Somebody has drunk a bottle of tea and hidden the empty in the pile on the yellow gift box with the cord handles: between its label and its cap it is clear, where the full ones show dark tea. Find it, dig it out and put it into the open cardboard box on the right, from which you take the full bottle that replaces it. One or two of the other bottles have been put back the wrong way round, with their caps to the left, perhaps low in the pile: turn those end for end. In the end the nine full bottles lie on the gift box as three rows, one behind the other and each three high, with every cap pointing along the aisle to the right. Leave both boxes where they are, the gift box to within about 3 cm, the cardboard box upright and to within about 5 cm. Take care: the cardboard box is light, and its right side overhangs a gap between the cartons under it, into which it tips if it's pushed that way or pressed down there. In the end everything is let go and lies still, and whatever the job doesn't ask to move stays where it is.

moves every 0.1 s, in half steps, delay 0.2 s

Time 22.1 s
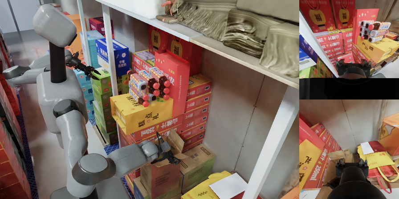C534 R545740464554564554544534416075e451650359 L411699620580560505507499400090e288666558

R496494475
R495496476
R493494475501500498500
R491494471
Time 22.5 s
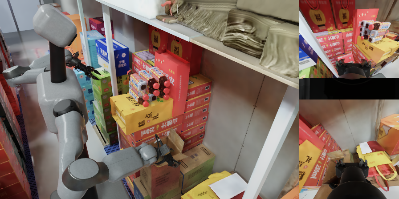C534 R544739459554564554543534416075e445652356 L411699620580560505507499400090e288666558

R491496469
R492496470503502500500
R492496470
R491500469
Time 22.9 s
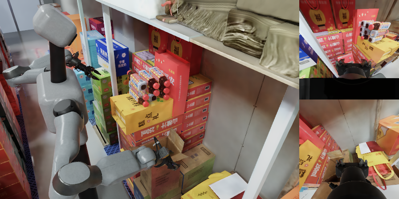C534 R542737453555563555544534417075e437654354 L411699620580560505507499400090e288666558

R493498472
R493498472e466512495
R494498471501502498500
R495496469
